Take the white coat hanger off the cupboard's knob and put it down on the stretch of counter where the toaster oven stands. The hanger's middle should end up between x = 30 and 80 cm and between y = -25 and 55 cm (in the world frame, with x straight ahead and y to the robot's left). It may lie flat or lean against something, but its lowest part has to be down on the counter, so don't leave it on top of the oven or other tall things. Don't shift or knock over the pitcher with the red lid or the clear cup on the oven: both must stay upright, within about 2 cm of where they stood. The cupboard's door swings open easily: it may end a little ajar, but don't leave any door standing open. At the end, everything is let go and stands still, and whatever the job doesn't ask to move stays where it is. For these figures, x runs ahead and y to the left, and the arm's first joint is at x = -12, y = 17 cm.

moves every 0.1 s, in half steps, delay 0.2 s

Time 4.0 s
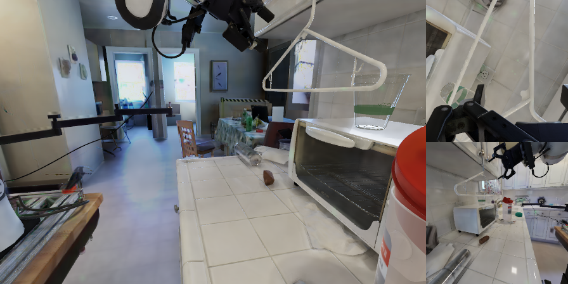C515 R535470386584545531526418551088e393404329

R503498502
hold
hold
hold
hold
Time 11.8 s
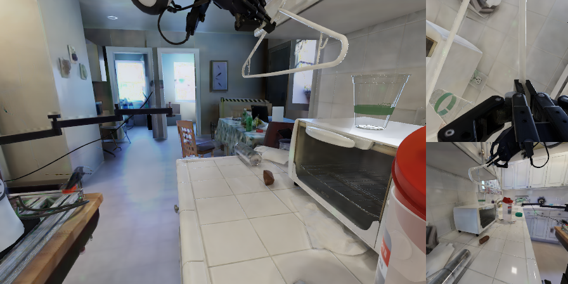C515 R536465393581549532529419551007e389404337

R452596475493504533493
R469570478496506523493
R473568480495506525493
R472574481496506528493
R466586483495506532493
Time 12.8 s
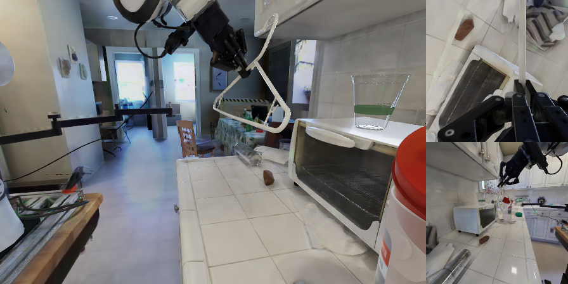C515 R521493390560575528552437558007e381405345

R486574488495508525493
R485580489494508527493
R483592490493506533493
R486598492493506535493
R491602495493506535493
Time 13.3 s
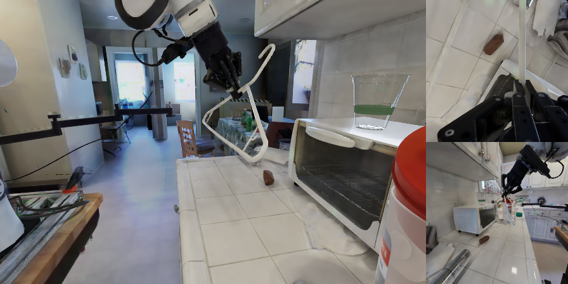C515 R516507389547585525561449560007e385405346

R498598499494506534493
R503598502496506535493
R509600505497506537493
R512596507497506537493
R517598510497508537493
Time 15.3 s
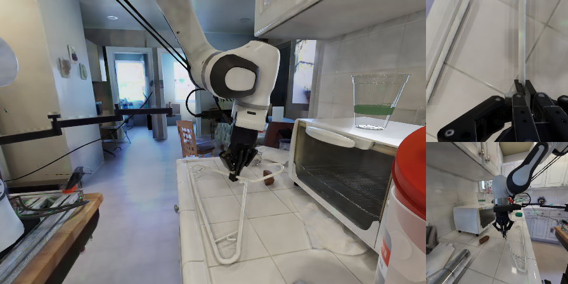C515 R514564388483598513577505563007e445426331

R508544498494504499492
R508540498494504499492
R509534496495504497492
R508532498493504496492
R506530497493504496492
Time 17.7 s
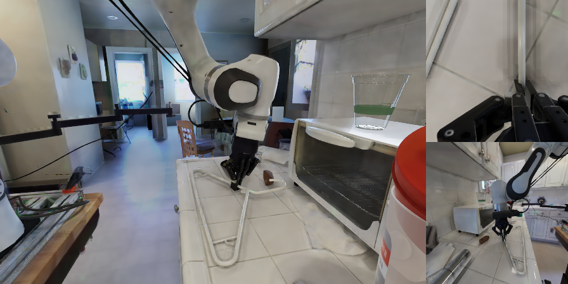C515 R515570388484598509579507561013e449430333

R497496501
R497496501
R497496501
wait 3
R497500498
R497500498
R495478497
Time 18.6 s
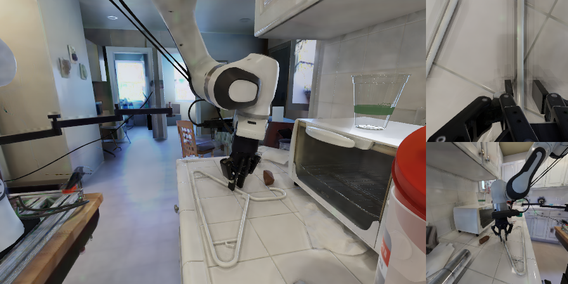C515 R515570388484598510578507562030e448429333

R495454497
R482414494
R469378489
R454354483
R445344475
R452388475
R463434476497494501500
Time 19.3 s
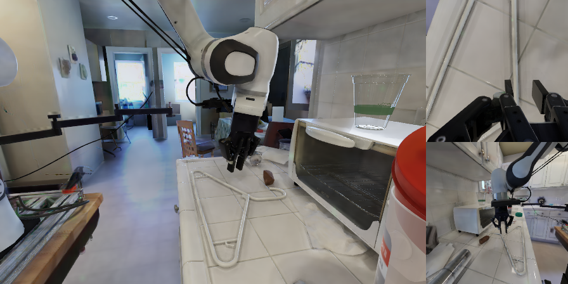C515 R514554390484598511580506560030e440422334

R474478481
R480502486501496505500
R487508490503496506500
R493506492504496505500
R498502496
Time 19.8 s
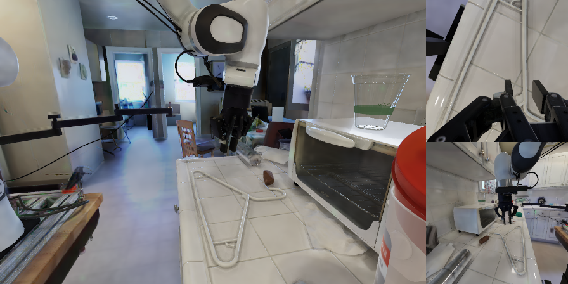C515 R509542387486599508579506560030e428414335

hold
R500500504
R499500506
R501500505
hold
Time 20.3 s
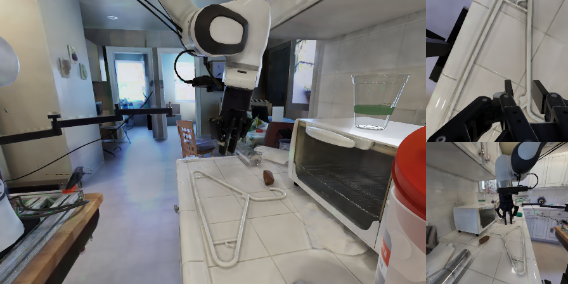C515 R509542386484598510578507562030e428414335

hold
R504500500
R504498500
R504498500
R504498500
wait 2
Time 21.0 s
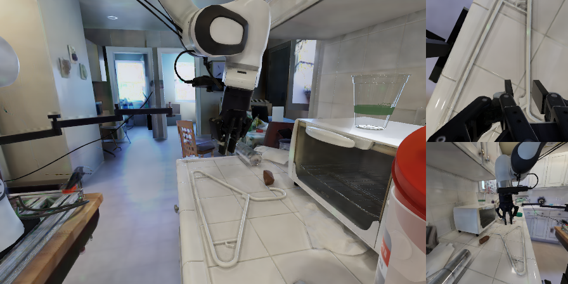C515 R509542387484598510578507562030e429414335

hold
hold
hold
hold
hold
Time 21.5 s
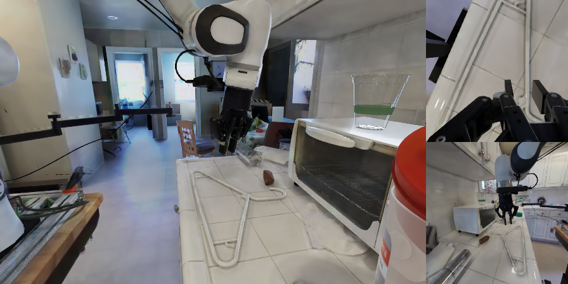C515 R509542387484598510578507562030e429414335

hold
hold
hold
hold
hold
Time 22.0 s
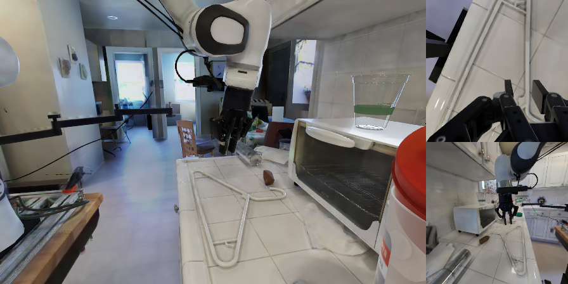C515 R509542387484598510578507562030e429414335

done
